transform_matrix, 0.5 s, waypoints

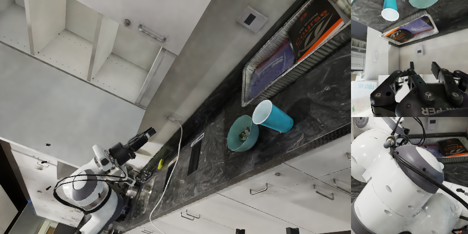R 457 147 432, 75 -43 -50, 51 86 5, 43. Camera 73 -539 541, 57 80 -21, 24 -40 -88
matrix: -0.409 0.514 0.754 0.457 0.292 0.856 -0.426 0.147 -0.864 0.046 -0.501 0.432; gripper: 0.043

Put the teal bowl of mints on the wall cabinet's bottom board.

matrix: -0.324 0.683 0.655 0.528 0.480 0.715 -0.508 0.098 -0.815 0.149 -0.560 0.237; gripper: 0.044
